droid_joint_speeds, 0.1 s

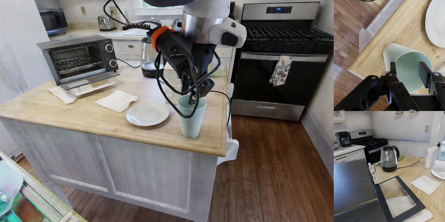R joints -9 12 -39 -118 25 122 -29, 419 -372 168, 14 19 -97, 52 82 23, 39. Camera 15 -555 408, 71 45 -55, 52 -85 -3

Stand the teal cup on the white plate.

[0.01, 0.05, -0.03, 0.03, 0.04, 0.01, -0.03, 0.56]
